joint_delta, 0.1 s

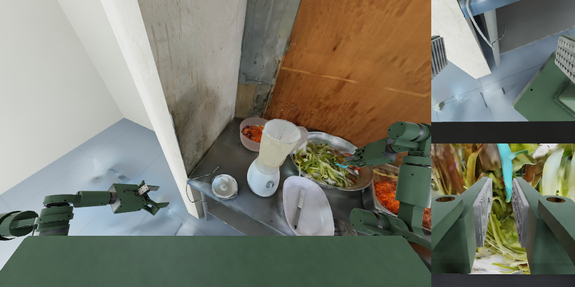R joints 136 -71 99 81 10 -105 -73, 556 -677 189, 40 -8 -91, -78 50 -38, 17. L joints -96 -36 165 -148 2 66 -36, 383 236 160, 37 -44 -82, -77 -64 0, 85. Torso joints 357. Base. Head 0 48. Camera 113 -1 804, 68 0 -74, 0 -100 0

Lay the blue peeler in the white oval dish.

R495503504500502504496513 B500500500 E500500
